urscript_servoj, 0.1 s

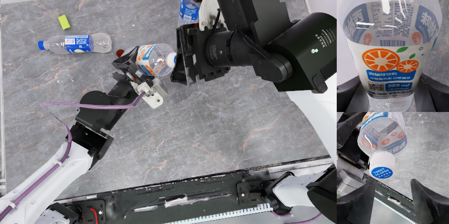R joints 29 102 117 -70 -17 22, 319 -52 290, 34 53 -78, 30 -84 -44, 52. L joints -35 91 44 45 8 42, 392 32 205, 74 -68 -5, -53 -53 -66, 53. Camera 157 11 741, 17 -4 -98, -11 -99 2
servoj([0.5121, 1.7791, 2.0498, -1.2254, -0.2948, 0.3922]) # right
rq_move(99) # right
servoj([-0.6105, 1.5852, 0.7607, 0.7773, 0.1323, 0.7356]) # left
rq_move(96) # left

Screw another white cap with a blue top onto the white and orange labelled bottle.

servoj([0.5016, 1.8085, 2.1905, -1.3026, -0.3076, 0.3505]) # right
rq_move(93) # right
servoj([-0.6050, 1.6041, 0.7487, 0.7712, 0.1675, 0.7277]) # left
rq_move(218) # left
